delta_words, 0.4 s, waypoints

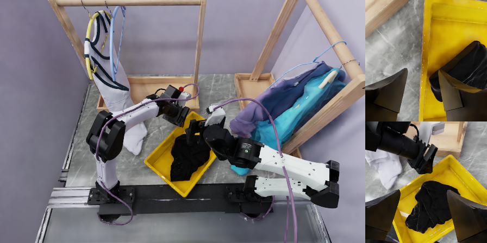R 66 684 381, -38 37 85, 92 23 31, 87. L -15 857 513, 42 86 31, 80 -19 -57, 57. Camera 952, 1 86 52, 100 -1 0

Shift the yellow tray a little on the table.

L right 17 down 26 away 14 cw 3 tipleft 1 close 1
